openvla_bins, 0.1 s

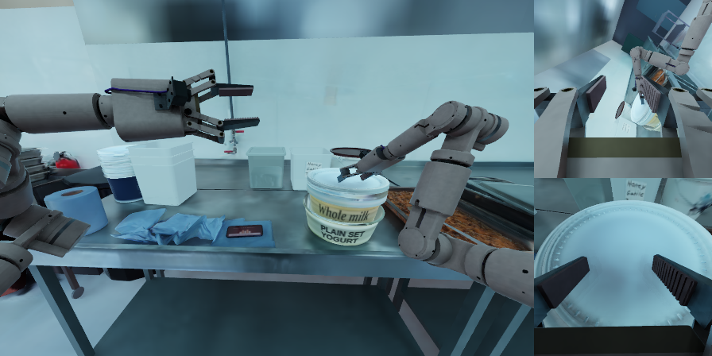R 296 4 649, -15 37 92, 98 -7 19, 81. L -30 -123 311, 95 -14 27, 18 98 -12, 50. Base. Head 0 19. Camera 452, -1 -94 -33

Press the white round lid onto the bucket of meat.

128 125 127 128 128 128 255 128 128 128 128 128 128 157 128 128 128 128 128
